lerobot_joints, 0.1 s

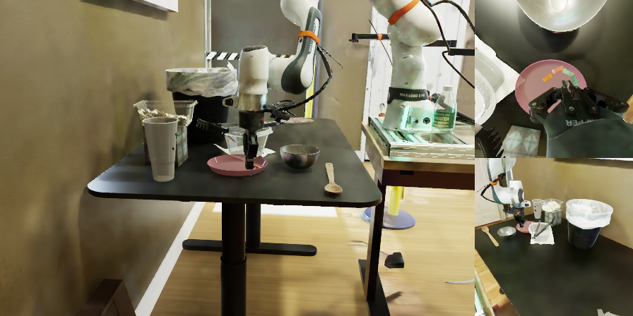R joints 13 43 17 -114 -31 155 36, 500 322 25, 4 1 -100, -30 96 0, 10. Camera 328 1552 388, 16 -95 -27, -99 -17 0
{"j1.pos": 13.5, "j2.pos": 43.4, "j3.pos": 17.2, "j4.pos": -114.2, "j5.pos": -30.7, "j6.pos": 154.8, "j7.pos": 36.5, "grip.pos": 12}

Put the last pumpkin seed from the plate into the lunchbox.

{"j1.pos": 8.3, "j2.pos": 33.6, "j3.pos": 22.5, "j4.pos": -116.5, "j5.pos": -26.6, "j6.pos": 147.7, "j7.pos": 31.2, "grip.pos": 0}
